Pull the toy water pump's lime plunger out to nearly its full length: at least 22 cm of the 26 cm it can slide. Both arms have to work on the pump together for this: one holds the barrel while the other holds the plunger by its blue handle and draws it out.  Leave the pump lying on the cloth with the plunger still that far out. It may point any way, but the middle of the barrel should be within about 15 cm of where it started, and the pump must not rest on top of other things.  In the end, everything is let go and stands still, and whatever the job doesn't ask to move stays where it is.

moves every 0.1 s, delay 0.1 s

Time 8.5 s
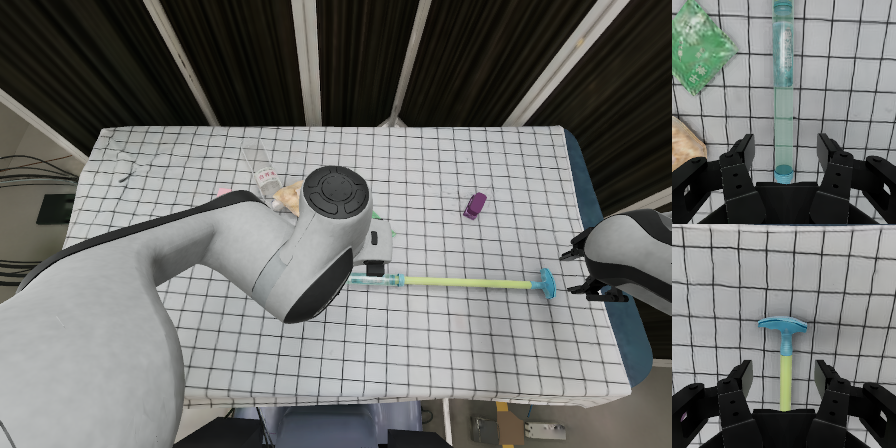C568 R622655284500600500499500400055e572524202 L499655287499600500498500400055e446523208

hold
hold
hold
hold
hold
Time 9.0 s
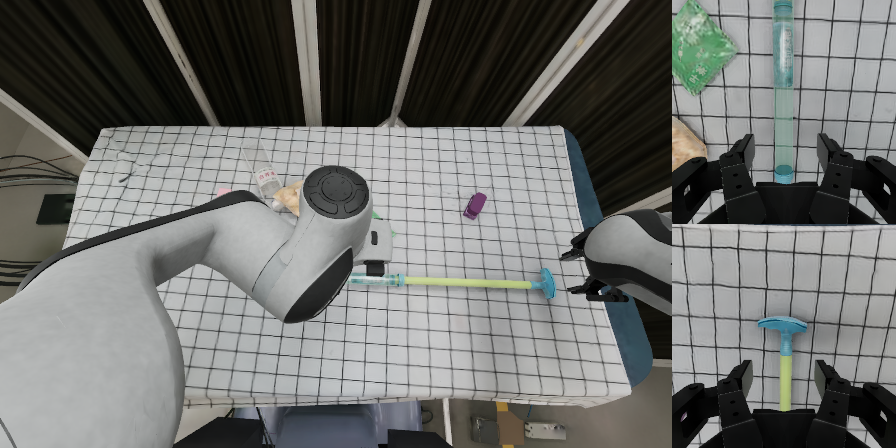C568 R622655284500600500499500400055e572524202 L499655287499600500498500400055e446523208

done
